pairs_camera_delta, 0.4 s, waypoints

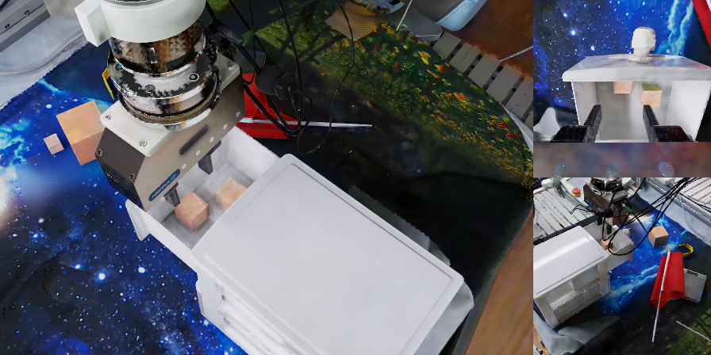R -85 4 624, 2 53 85, 64 -65 40, 45. Camera 754, 4 -49 -87

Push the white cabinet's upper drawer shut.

position x=-14 y=-22 z=+10 rotation rx=-4.0 ry=+4.5 rz=-2.7 grip=+11
